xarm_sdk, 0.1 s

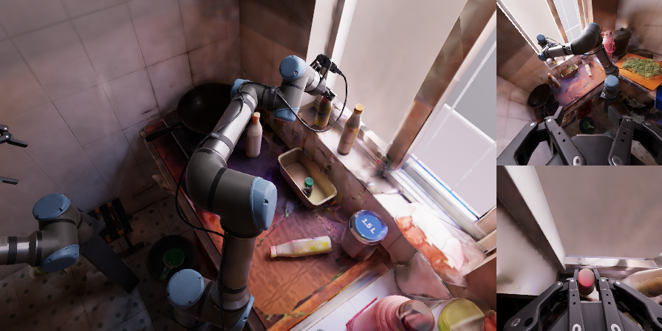R 823 -393 385, 63 -31 -71, -43 -90 1, 32. L -9 91 634, 50 -54 -68, -85 -47 -25, 88. Camera -153 -593 1291, 49 28 -82, 49 -87 0
right.set_servo_cartesian([823.5, -393.1, 384.8, 178.8, -44.6, -24.4])
right.set_gripper_position(311)
left.set_servo_cartesian([-9.4, 90.7, 634.0, -159.8, -43.5, -75.4])
left.set_gripper_position(850)

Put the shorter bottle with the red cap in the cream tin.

right.set_servo_cartesian([800.3, -390.5, 441.3, 179.4, -44.9, -20.7])
right.set_gripper_position(0)
left.set_servo_cartesian([-9.4, 90.7, 633.8, -159.9, -43.5, -75.4])
